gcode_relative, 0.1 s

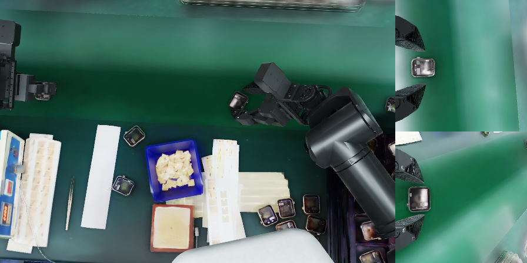R 504 -36 15, 28 58 -76, 90 -44 0, 54. L 509 448 45, 34 -3 -94, -7 -100 0, 55. Camera 151 48 1089, 25 1 -97, 5 -100 0

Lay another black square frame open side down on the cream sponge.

T1 G91 G1 X-0.9 Y2.1 Z0.5 A0.2 B0.1 C0.0 S55.5
T2 G91 G1 X-0.3 Y0.0 Z-0.1 A0.0 B0.0 C0.0 S55.6
